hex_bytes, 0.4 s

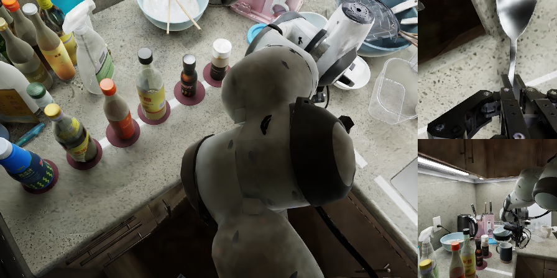R 342 830 486, 2 100 1, -18 -1 98, 10. Camera 853, 7 92 38, 100 -7 0

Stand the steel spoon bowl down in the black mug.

8088007427F280F7FFFFE
